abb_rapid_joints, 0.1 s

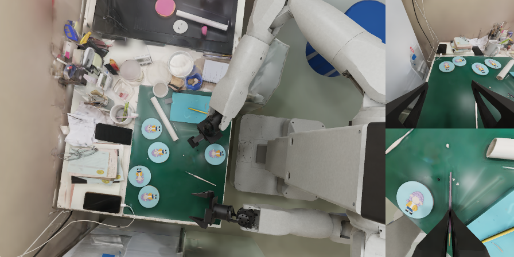R joints -56 -46 96 110 -100 -47 -36, 423 -56 33, 11 24 -96, 67 -73 -11, 4. L joints -31 3 2 -127 4 25 0, 452 232 152, 95 -2 -32, -2 -100 1, 89. Camera 483 -13 1214, 0 -6 -100, -99 -11 0
T_ROB_R: MoveAbsJ [-56.5,-46.1,95.9,110.1,-99.7,-46.5,-36.3], vmax, fine, tool0;
T_ROB_R: g_MoveTo 4.4;
T_ROB_L: MoveAbsJ [-30.6,2.8,1.7,-126.7,4.1,25.1,0.1], vmax, fine, tool0;
T_ROB_L: g_MoveTo 89.2;

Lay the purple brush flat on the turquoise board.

T_ROB_R: MoveAbsJ [-57.3,-47.0,95.3,111.0,-100.0,-47.0,-36.8], vmax, fine, tool0;
T_ROB_R: g_MoveTo 1.3;
